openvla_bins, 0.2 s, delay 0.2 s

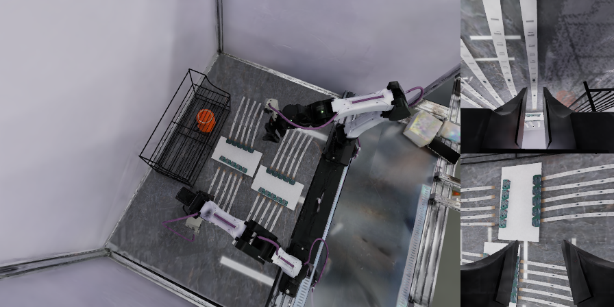R 154 -92 1044, -75 6 66, 36 -80 48, 59. L -104 190 1117, -1 14 99, -93 -36 4, 19. Camera 1142, 1 -31 -95

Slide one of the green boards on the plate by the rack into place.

110 127 143 136 121 123 92 130 126 119 127 127 133 59
